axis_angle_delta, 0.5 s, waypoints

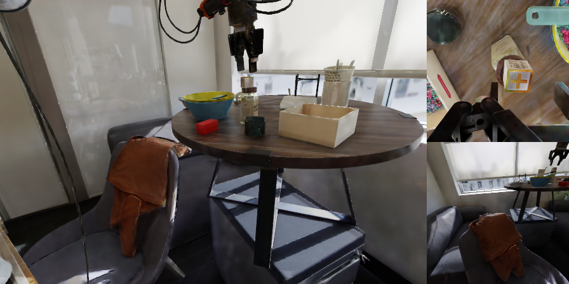R 641 -318 159, 13 -4 -99, 51 86 3, 63. Camera 73 -610 186, 75 56 -36, 58 -81 -5

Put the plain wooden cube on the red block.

position: -0.1 -0.6 -3.2; rotation: -0.26 0.61 -0.74 3.5; gripper: 6.2
